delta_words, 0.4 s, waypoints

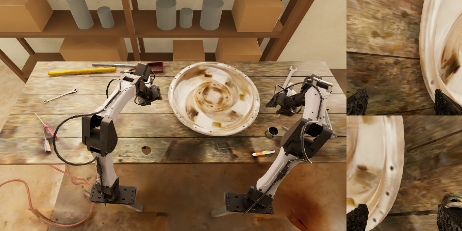R 504 784 513, -32 91 27, 85 40 -33, 67. L -91 776 558, 35 90 27, 91 -39 15, 65. Camera 930, 0 86 51, 100 0 0

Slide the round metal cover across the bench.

R left 5 down 14 away 19 tipaway 2 cw 2 tipleft 4 close 6 L right 30 down 14 away 21 ccw 2 tipright 5 close 1
